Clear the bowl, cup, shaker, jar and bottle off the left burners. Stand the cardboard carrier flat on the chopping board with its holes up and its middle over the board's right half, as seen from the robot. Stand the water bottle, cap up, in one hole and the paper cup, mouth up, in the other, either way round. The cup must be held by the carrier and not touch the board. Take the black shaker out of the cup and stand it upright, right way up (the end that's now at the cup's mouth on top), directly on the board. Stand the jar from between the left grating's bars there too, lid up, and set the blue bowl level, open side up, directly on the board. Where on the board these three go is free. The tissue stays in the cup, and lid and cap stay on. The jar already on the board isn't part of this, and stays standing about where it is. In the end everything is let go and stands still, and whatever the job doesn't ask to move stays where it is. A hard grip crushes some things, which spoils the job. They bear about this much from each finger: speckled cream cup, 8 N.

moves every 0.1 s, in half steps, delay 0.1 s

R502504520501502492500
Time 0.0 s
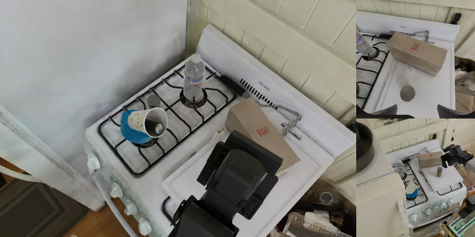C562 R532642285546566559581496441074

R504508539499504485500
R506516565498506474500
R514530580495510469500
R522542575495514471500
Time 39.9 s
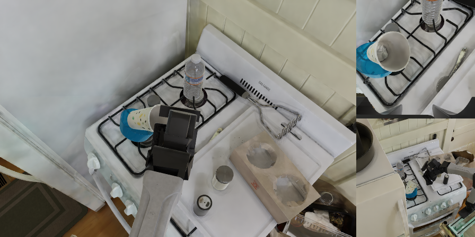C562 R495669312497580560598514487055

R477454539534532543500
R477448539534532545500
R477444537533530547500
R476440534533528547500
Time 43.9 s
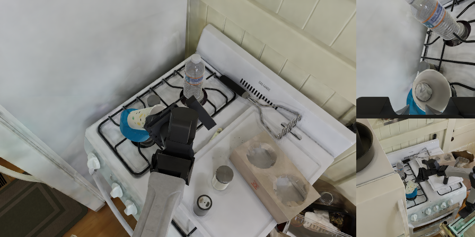C562 R484660332479550584560574471028

R501484528508498490500
R504482527508498490500
R504482527508498490500
R505480525507500492500
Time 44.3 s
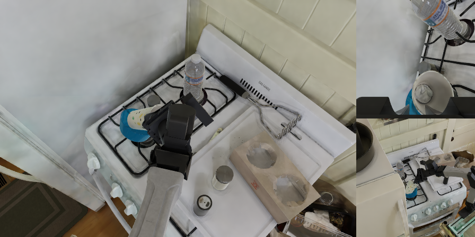C562 R483662334478551583562573471028

R505482525507500492500
R503482524508500494500
R502484526508500494500
R501484528508500494500
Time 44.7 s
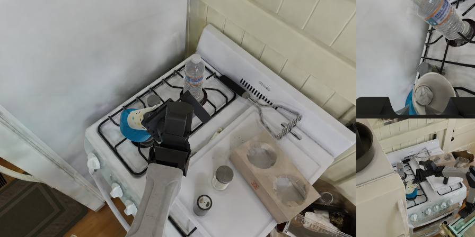C562 R482663336478551583563573472028

R501484530508502494500
R501482530508502494500
R503482530508502494500
R503480530508502494500
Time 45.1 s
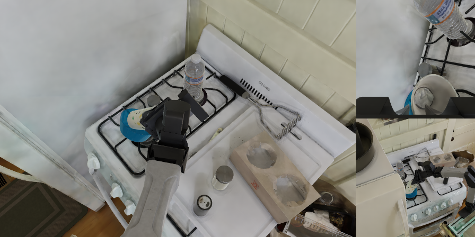C562 R481665338478552583563572472028

R503482530508502496500
R501482530508502496500
R503480524508502496500
R506476521508502496500
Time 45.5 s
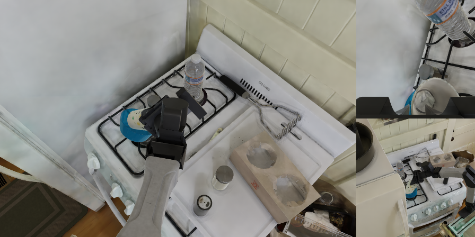C562 R480667340478552583564572472028

R507474517508502496500
R507474517507502498500
R508474515507502498500
R508476515507502498500
R506478513507502498500
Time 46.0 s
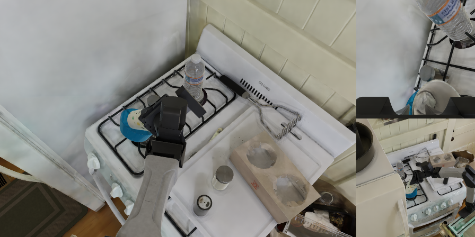C562 R480665342478550584564572474028

R506488508
R504496501
hold
hold
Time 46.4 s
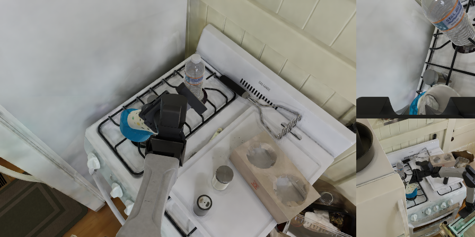C562 R480663343479549585565572475028

R503500499500502500477
R503500499500502500477
R503500499500500500490
hold
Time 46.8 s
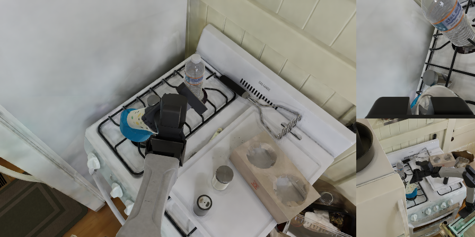C562 R480663343480549585565572474003

hold
R497502497
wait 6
R503486497496498492500
R506468494494498485500
R513446492491496476500
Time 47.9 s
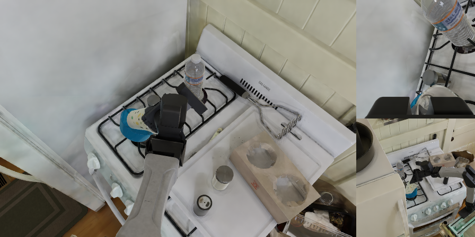C562 R481663342480550584566571474003

R520428490489496469500
R532420481483500461500
R540422467476504458500
R556436451468514458500
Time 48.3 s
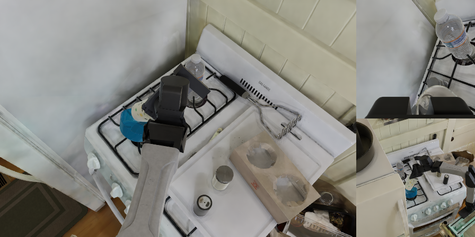C562 R485646344487552584576559475003

R570452441459524459500
R584472431452532461500
R594486425447536464500
R596506420449534469500
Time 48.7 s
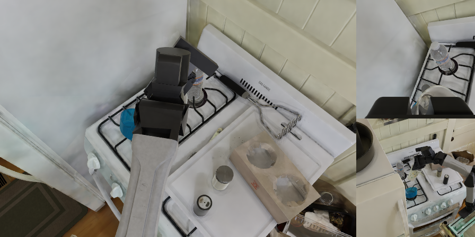C562 R493629340506560580582542462003

R597516416454530472500
R599524415457528476500
R574524436466520482500
R569522443473516485500
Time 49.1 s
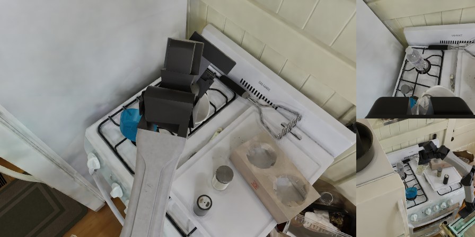C562 R507628331524569568580526445003

R571522443475512486500
R583518441478512484500
R569512451482512486500
R569506451483510486500
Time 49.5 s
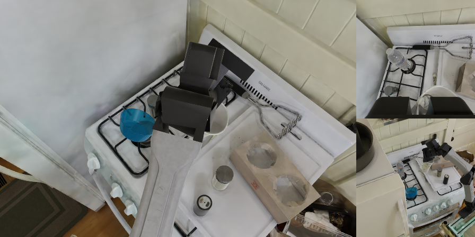C562 R518630325532573561577517438003

R569504451483510486500
R577502445484510484500
R566500454488510486500
R568500453488510486500
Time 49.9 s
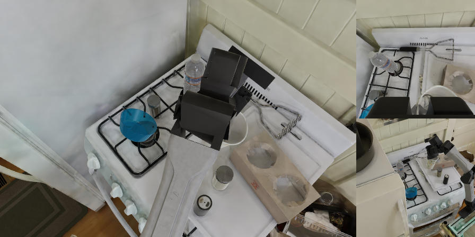C562 R528630319539574555574510434003

R569500451486510485500
R577500445484510484500
R562500453487508487500
R566500452485510487500
